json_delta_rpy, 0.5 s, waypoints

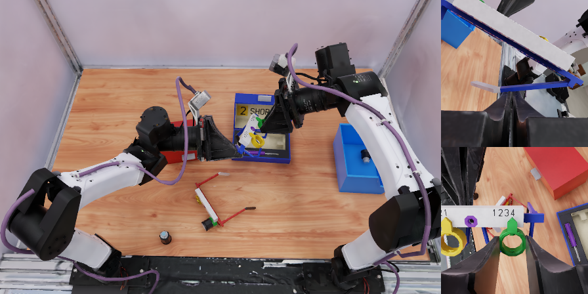R 288 -94 292, 10 88 -47, 90 -28 -33, 29. L 225 -25 265, 3 -100 4, -71 1 70, 0. Camera -184 -10 942, 53 3 -85, 3 -100 -2

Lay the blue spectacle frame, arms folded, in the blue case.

{"right": {"grip": 0.19}, "left": {"position": {"x": 15.8, "y": 2.3, "z": 27.8}, "rotation": {"roll": -2.4, "pitch": -5.2, "yaw": -0.6}}}
